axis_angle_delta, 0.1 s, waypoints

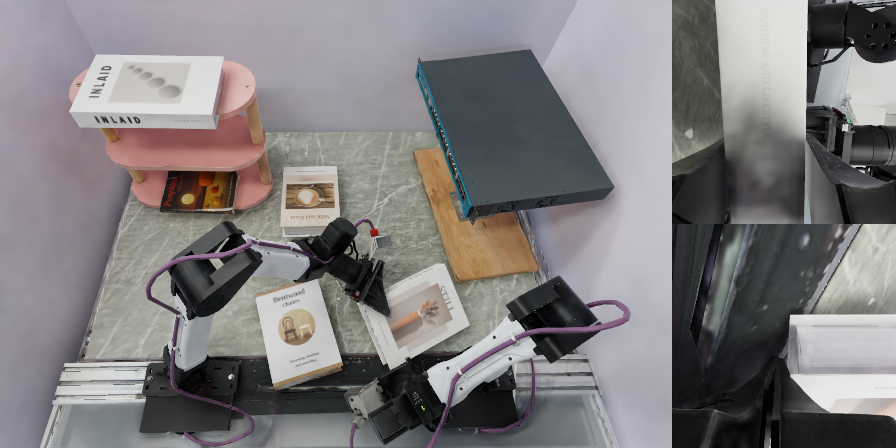R 19 -151 25, 47 23 -85, 76 38 52, 0. L 136 -115 88, -37 -85 -37, -41 -21 89, 48. Camera -179 8 966, 52 -2 -85, -2 -100 2

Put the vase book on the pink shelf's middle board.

right position: -0.4 -0.4 2.7; rotation: 1.00 -0.06 0.04 0.6; gripper: 0.2
left position: 0.5 -0.4 0.4; rotation: 0.12 -0.98 0.13 3.7; gripper: 3.1
